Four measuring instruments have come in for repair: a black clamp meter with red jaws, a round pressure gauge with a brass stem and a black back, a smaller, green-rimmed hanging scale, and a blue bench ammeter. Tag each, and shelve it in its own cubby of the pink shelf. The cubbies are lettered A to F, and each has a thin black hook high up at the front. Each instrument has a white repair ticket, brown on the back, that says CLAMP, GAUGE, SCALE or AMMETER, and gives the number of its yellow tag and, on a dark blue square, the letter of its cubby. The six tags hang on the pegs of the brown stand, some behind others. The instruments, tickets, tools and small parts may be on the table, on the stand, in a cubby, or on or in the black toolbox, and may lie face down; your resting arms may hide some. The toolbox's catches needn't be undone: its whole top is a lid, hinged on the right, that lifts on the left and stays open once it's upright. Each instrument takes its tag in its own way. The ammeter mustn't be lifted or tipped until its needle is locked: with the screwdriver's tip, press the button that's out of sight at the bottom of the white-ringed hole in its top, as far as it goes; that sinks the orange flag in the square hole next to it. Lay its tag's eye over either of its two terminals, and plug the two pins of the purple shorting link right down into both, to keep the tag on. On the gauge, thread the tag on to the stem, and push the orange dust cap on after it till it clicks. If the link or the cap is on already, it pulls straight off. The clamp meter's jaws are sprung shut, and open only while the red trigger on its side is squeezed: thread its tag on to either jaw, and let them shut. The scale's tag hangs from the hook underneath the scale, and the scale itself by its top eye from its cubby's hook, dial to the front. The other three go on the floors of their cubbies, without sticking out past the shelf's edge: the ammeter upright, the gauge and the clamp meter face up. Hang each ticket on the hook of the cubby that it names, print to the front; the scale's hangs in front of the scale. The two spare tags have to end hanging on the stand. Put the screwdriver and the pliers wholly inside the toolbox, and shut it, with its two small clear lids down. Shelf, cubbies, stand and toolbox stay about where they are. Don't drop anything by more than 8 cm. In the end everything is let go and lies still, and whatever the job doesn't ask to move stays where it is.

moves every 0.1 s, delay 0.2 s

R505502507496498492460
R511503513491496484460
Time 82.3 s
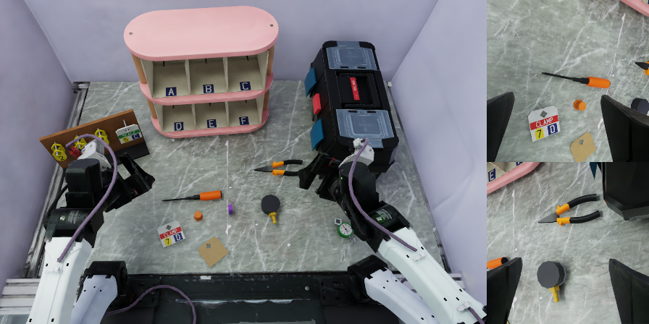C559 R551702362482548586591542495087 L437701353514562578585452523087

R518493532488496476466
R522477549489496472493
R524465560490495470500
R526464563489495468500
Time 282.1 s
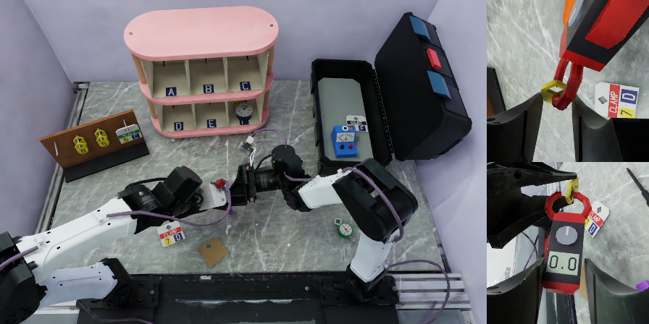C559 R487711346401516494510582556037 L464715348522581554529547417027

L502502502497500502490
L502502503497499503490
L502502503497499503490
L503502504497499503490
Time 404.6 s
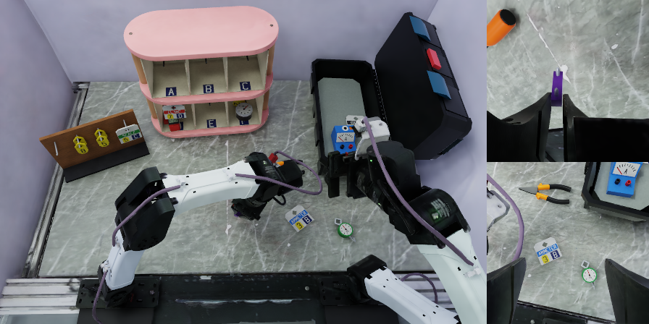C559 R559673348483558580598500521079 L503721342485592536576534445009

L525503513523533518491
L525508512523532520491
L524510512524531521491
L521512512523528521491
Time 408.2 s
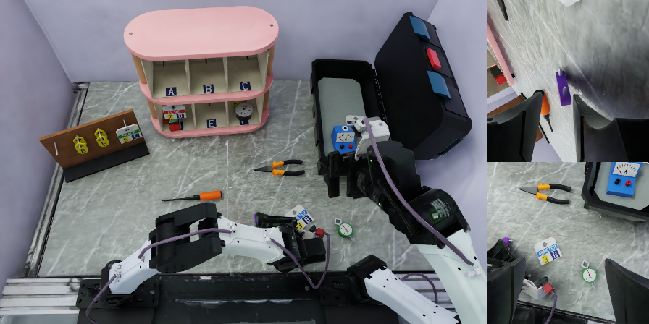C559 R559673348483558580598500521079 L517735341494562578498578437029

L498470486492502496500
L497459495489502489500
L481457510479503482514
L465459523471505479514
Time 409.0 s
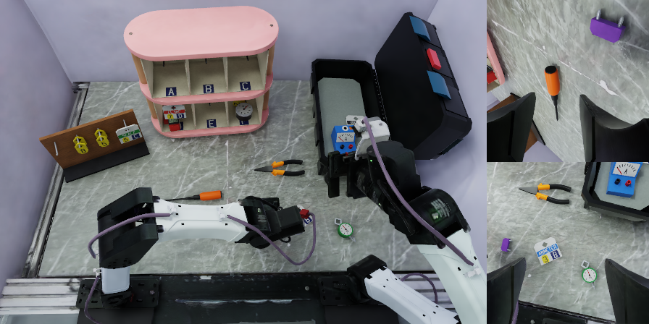C559 R559673348483558580598500521079 L500718348507582557511556418043

L467521514459517473500
L473521516462517470500
L480519513471512474500
L485519509479508480500
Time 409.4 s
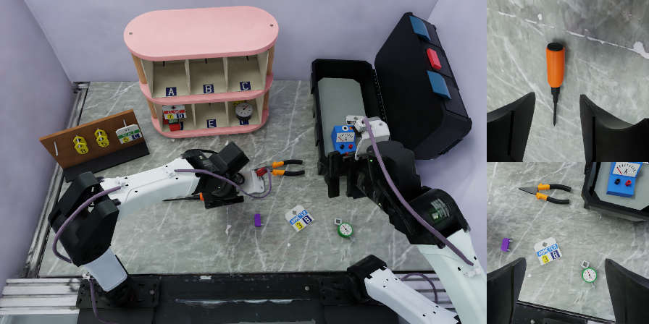C559 R559673348483558580598500521079 L479724361526594521518516403043

L498514498486507486500
L509505491491507488500
L513497490494506490500
L512496491495505491500
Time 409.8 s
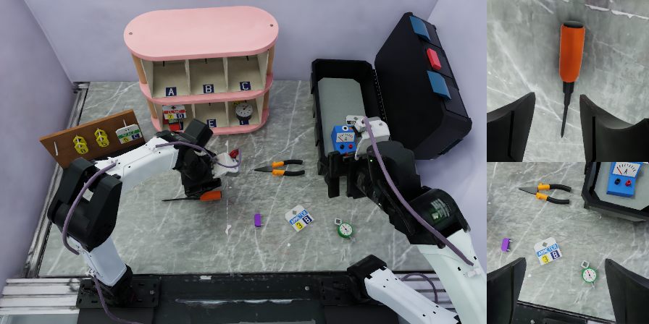C559 R559673348483558580598500521079 L474729364533594509517504401043

L510496491496504492500
L510496492496503492500
L509496493496502493500
L507497495497501494500
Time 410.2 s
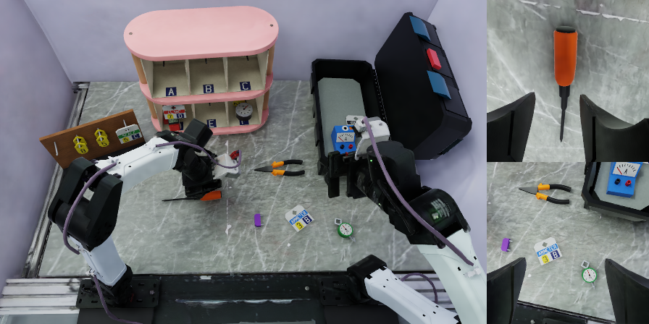C559 R559673348483558580598500521079 L476729363536593507514502401043

L504497496498501496500
L502498498
L501498499
hold
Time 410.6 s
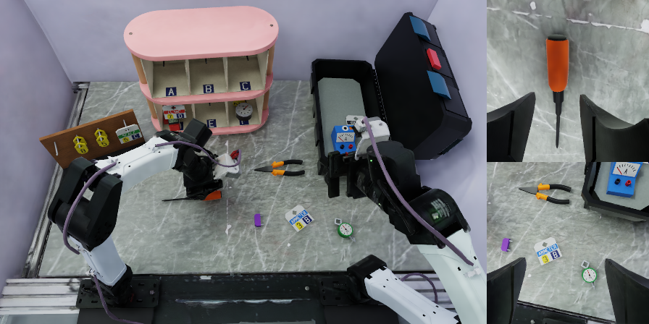C559 R559673348483558580598500521079 L478729361540591503512498401043

hold
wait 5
L501502503502499500500
L502506505502500499500
L503510505
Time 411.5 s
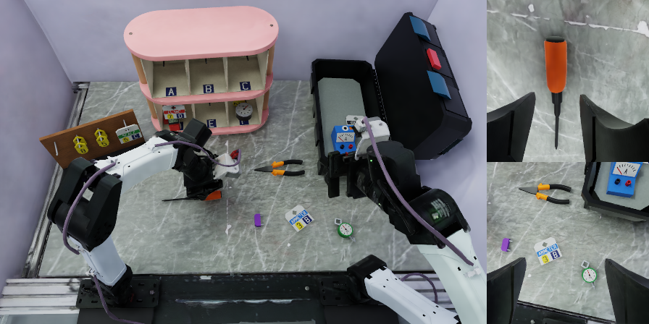C559 R559673348483558580598500521079 L478728361541591503512498401043

L503514505
L503517505
L504520504
L505522504
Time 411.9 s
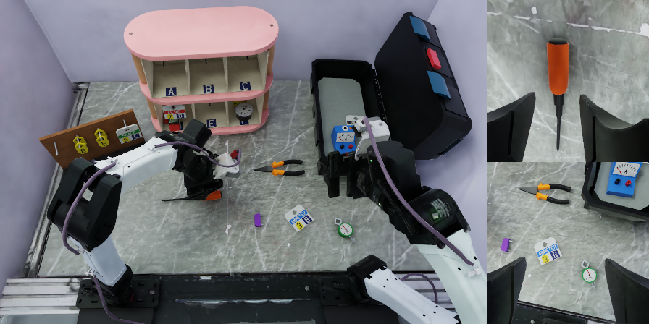C559 R559673348483558580598500521079 L478729362542591505512500401043

L505524503
L505525502
L505523501
L505521501
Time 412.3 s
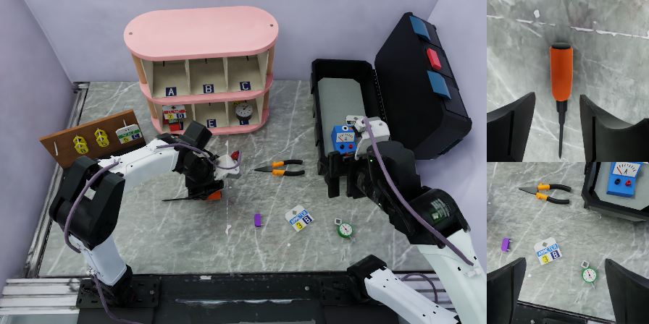C559 R559673348483558580598500521079 L479732363542590506512500401043

L504520500
L503521498498500502500
L503522496498500502500
L503520497498500502500
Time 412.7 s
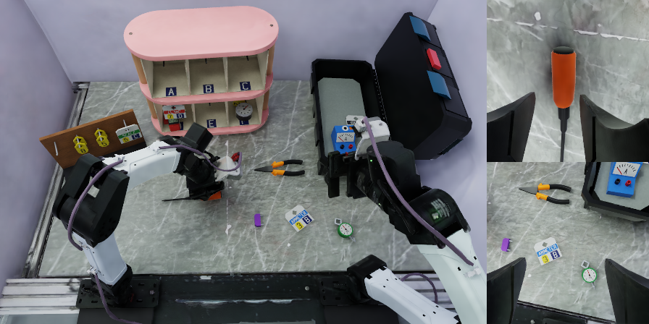C559 R559673348483558580598500521079 L479735363542590506512501401043

L503517497
L502514498
L502513498
L502513498
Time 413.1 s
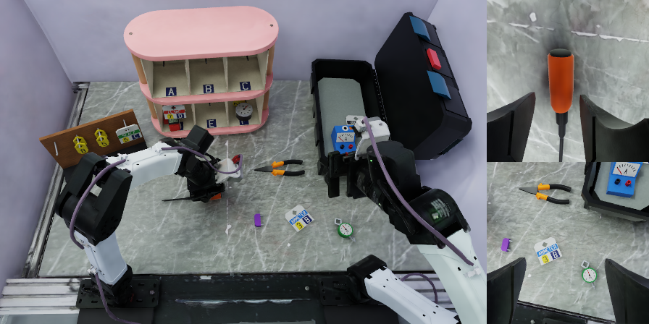C559 R559673348483558580598500521079 L479736363542590505512500401043

L501513498
L501512498498499502500
L500509499
L500503501
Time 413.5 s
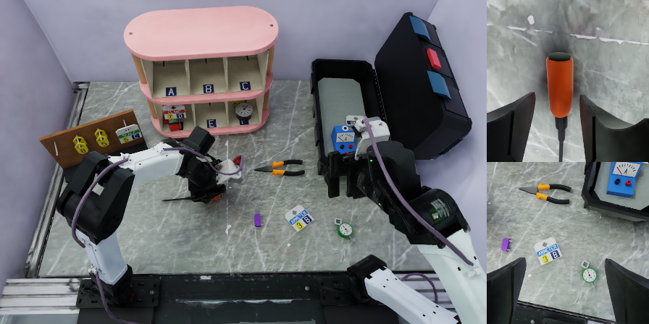C559 R559673348483558580598500521079 L480738362542591504511499401043

L499500501
hold
hold
hold
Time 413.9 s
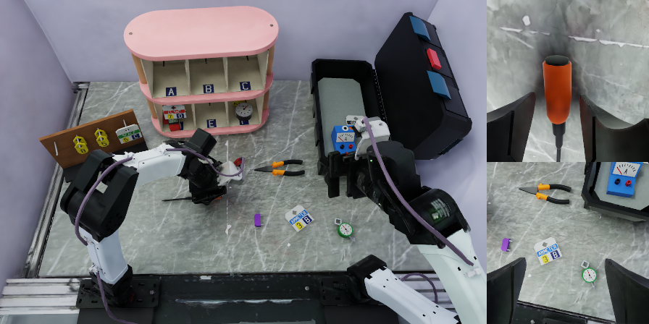C559 R559673348483558580598500521079 L480739362541591504512499401043

L499499500500500501460
L499499500500500501460
L499499500500500500468
L499499500500501500476
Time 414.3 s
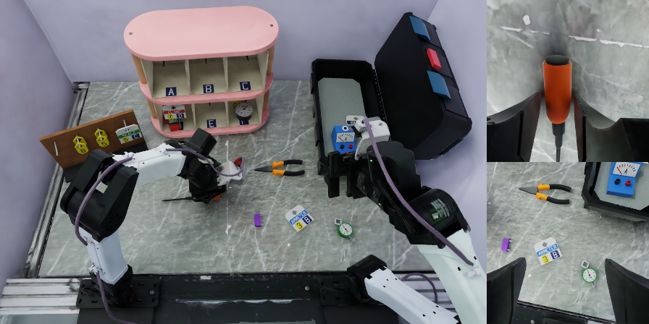C559 R559673348483558580598500521079 L480739362541591504513499401024

L499499500500501500476
L499499500500501500476
L496489501500497502490
L493480502500494504490
L505472509502485503490
L518464517506478500490
L531468517506470498490
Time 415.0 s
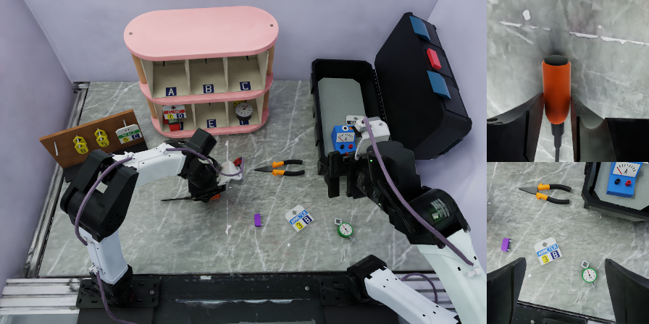C559 R559673348483558580598500521079 L478739362537593504517498401024

L535476512504465498490
L544482515503461495490
L552485521504459491490
L546499521503468492490
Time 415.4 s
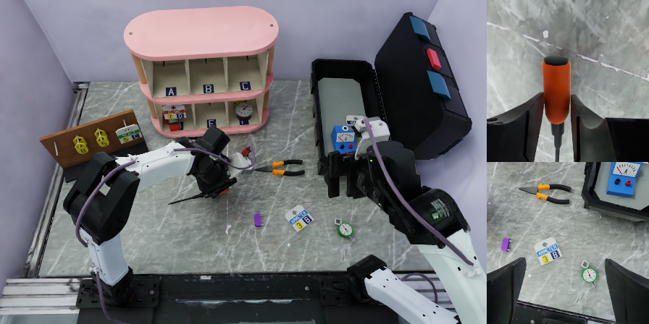C559 R559673348483558580598500521079 L487733363533593516541501409024

L536511516502477494490
L518517510501486498490
L508516507501491499490
L506506509502494498490
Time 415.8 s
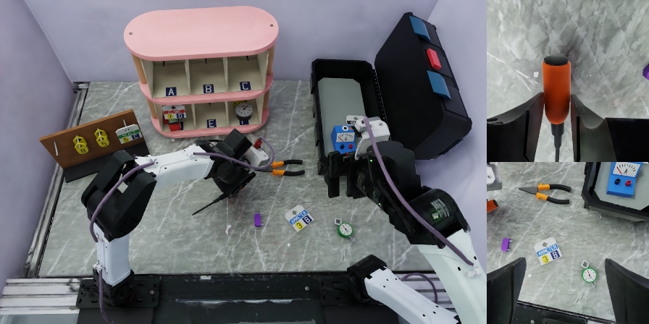C559 R559673348483558580598500521079 L498737364530593522561499421024

L505500509503496498490
L504499507502498498490
L504500506502498499490
L504500506
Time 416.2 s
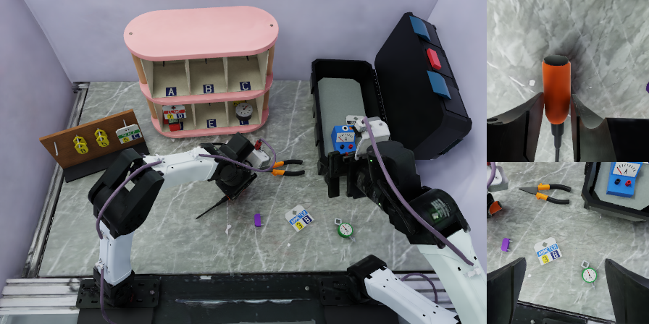C559 R559673348483558580598500521079 L499739365529593524564500423024

L504500506
L503499506
L503498505
L503497504
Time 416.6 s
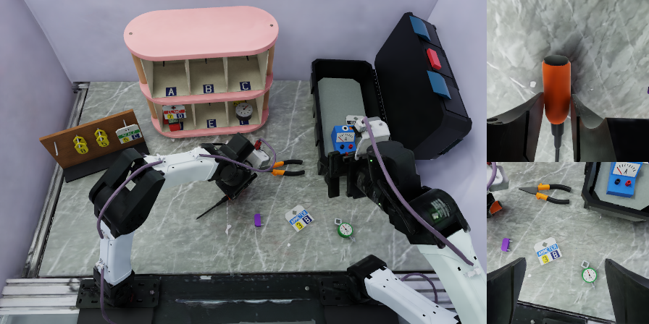C559 R559673348483558580598500521079 L499739366529592525565500424024

L503497503
L502498502
L502498502
L502498502
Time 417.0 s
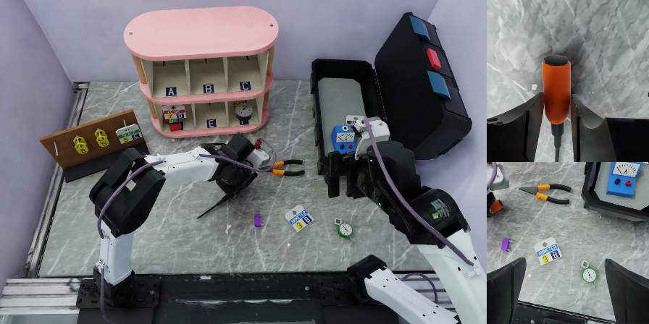C559 R559673348483558580598500521079 L499739367530592526565500424024

L501498501
hold
hold
hold
L500500499500500500516
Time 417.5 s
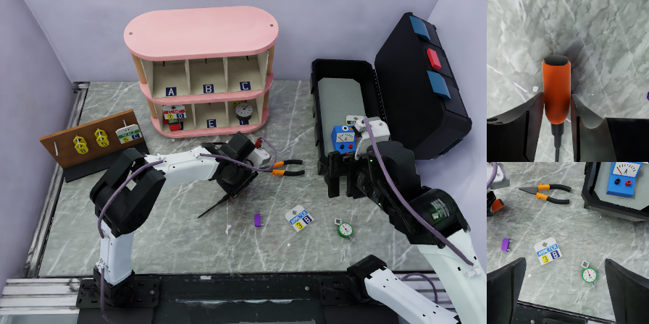C559 R559673348483558580598500521079 L500739367530592526565500424024

L500500499500500500516
L499500499500500500515
L499500500
hold
hold
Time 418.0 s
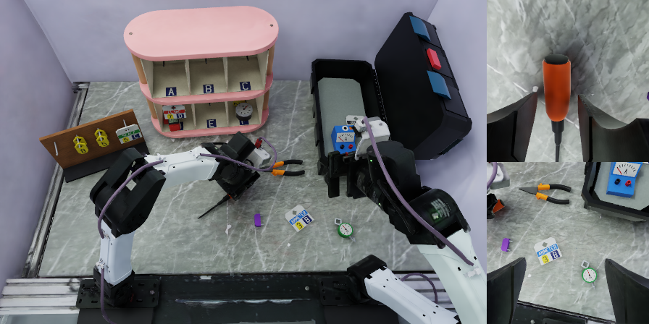C559 R559673348483558580598500521079 L500739367530592526565500424039

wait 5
R495510503495508501465 L495489499501499501500
R490519507491517503465 L490478498502497502500
R471535510482523507475 L479463503508492499500
R457548511474527510500 L470448508514487496500
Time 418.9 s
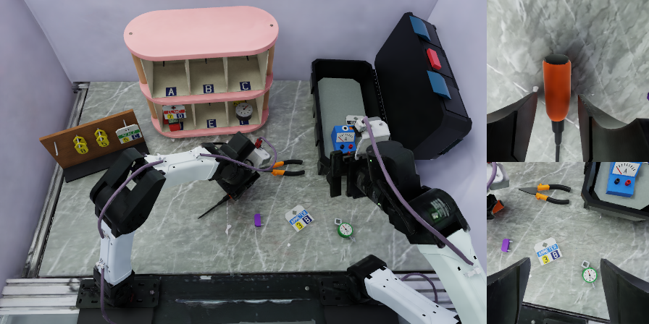C559 R556675349485561578598502517045 L499738367529592527566502425039

R448555510469531512500 L450446510520481494500
R446556507467534513500 L434453513523476494500
R448552506468537513500 L423465514523473495500
R450549505469538512500 L422471515524472496500
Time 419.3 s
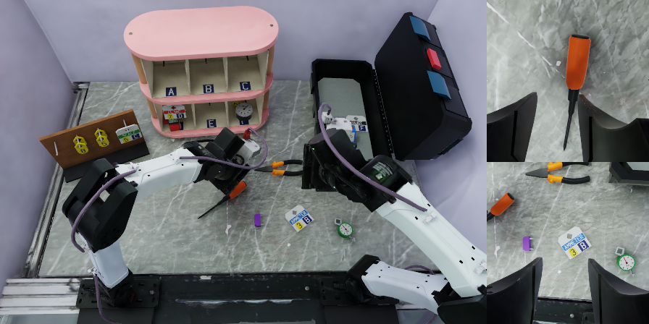C559 R539693354497582557599510491044 L485723368528584547577510437039

R449546504470538512500 L425473515524473495500
R449547502469537510500 L427473514525473494500
R447549501468536510500 L428473514525473493500
R446549501467536510500 L428474514526473492500
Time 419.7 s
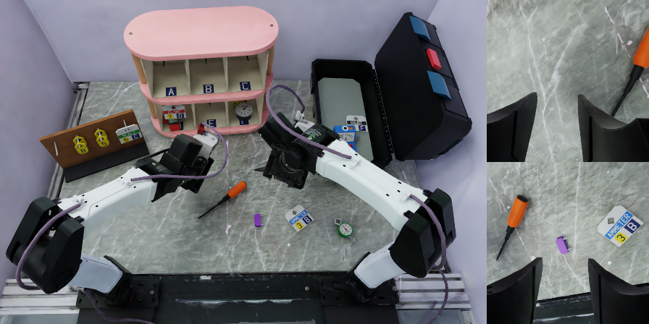C559 R522708361503595533589513456044 L461716370516570570591517463039

R450548504470532507500 L427476514526473493500
R456547506473528504500 L426478513527473493500
R467539501480520501500 L425479513527473494500
R476531496485513500500 L424480513528473494500
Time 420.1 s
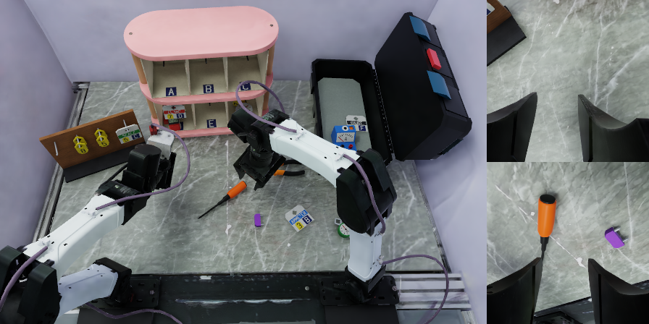C559 R503724367500600509573507431044 L438711372498551586599515494039

R491516489489508498500 L427480514528475494500
R498505489492505498500 L431479515529478494500
R502500487494503498500 L435482515527482495500
R505501486494502497500 L438485515524485497500
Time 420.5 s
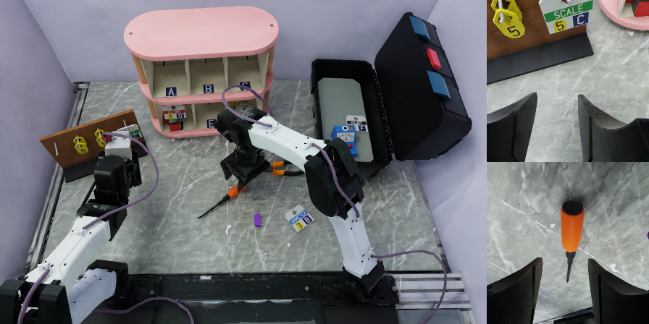C559 R498730369498600503567504426044 L416710374475535590597510523039

R507502485493501496500 L446492510516489498500
R507502485494501496500 L454495506511492499500
R507502486494501496500 L475492504508497500500
R505502489495501497500 L491492504506501500500
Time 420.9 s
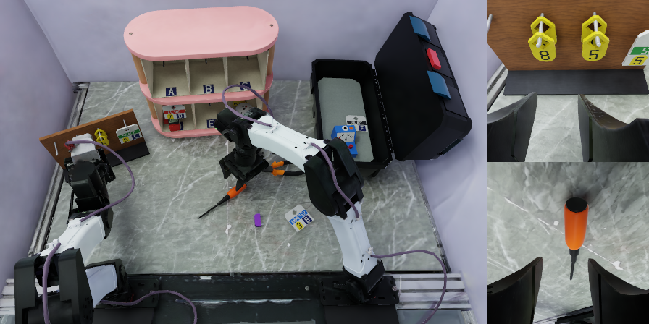C559 R498730368498600501566502425044 L394710376457524587590503544039

R504502492496500497500 L502493505505504501500
R503501496 L503494504504504501500
R501501499 L503496503503503500500
L503498502
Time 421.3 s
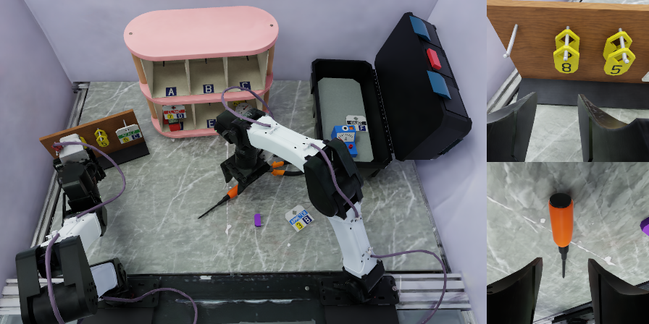C559 R500730366501600497566497425044 L393709376457521588590501544039

hold
hold
L500502499
L500503499
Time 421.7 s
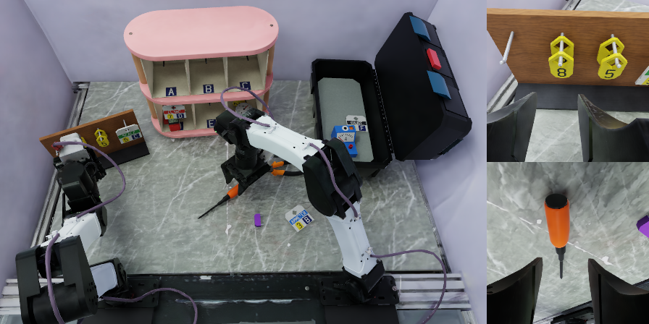C559 R500730366501600497566497425044 L394708377459519589591501542039

L499503499
hold
hold
hold
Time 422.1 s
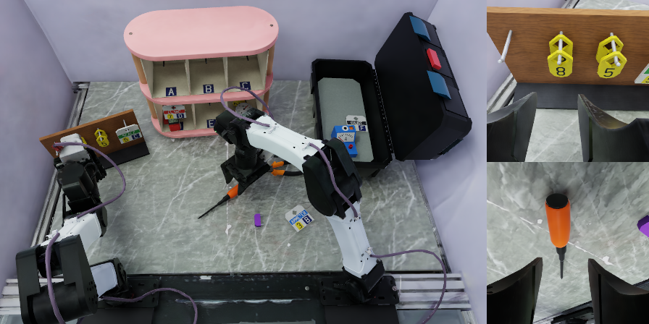C559 R500730366502600497566497425044 L394709377459520589591501542039

hold
R498504503502500501500
R497507506
R496511507
R497514507502500501500
R498516506
R499515505
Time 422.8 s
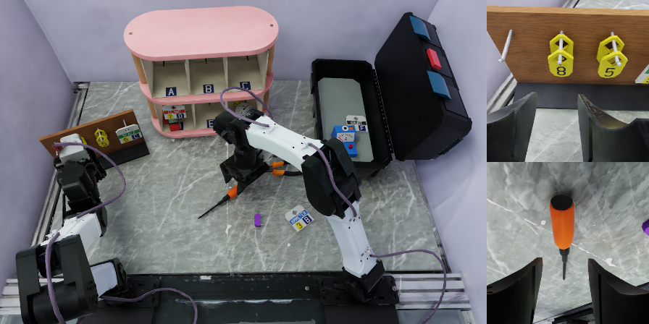C559 R498732367501600498566498425044 L394709377459520589591500542039

R501517503
R504519501
R505521500
R505519499
